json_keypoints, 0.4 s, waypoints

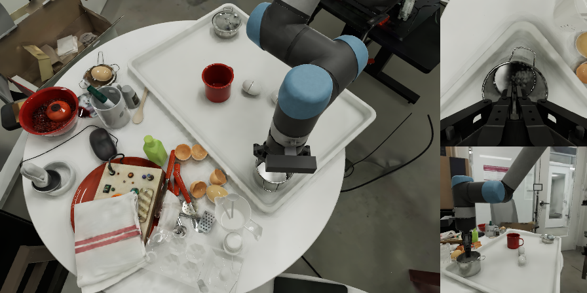R 607 181 89, 0 0 -100, 71 -70 0, 4. Camera 894 308 739, -30 -35 -89, -75 67 -1
{"arm": {"points": [607.1, 181.0, 209.5, 598.1, 189.7, 89.5, 615.5, 172.6, 89.5]}}

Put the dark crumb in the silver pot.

{"arm": {"points": [605.7, 180.6, 171.7, 598.1, 187.8, 51.7, 612.5, 173.7, 51.7]}}
